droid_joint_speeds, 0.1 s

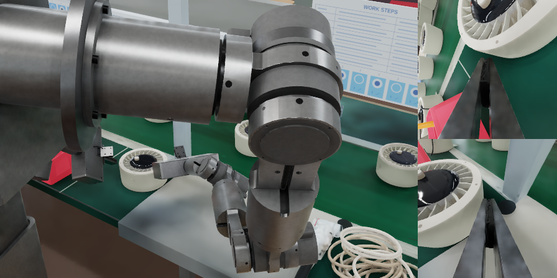R joints 115 -82 -100 -54 41 27 -39, 655 -98 58, 66 56 -51, 62 -78 -5, 0. L joints 58 88 -22 -61 17 63 -14, 609 77 67, 72 -17 -68, -69 -33 -65, 0. Torso joints 137. Base. Camera -496 -564 887, 82 25 -51, 30 -96 0

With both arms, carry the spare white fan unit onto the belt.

[0.01, 0.01, -0.02, 0.02, 0.03, -0.02, -0.02, 1.00, 0.01, 0.01, 0.01, 0.02, 0.02, -0.01, -0.02, 1.00, 0.000, 0.000, 0.000, 0.00]
